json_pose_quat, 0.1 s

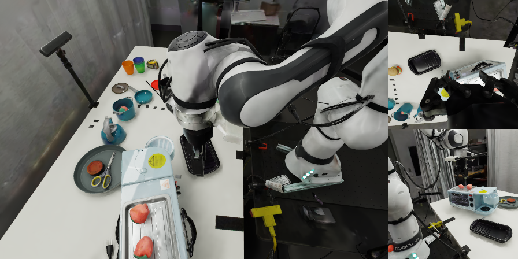R 424 187 331, -11 10 -99, -3 99 10, 88. Camera 411 467 823, 8 -63 -78, -99 -13 0
{"arm": {"position": [0.424, 0.187, 0.331], "rotation": [0.056, 0.016, -0.997, -0.049], "gripper": 0.088}}

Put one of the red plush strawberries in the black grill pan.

{"arm": {"position": [0.468, 0.219, 0.320], "rotation": [0.047, -0.014, -0.998, -0.035]}}
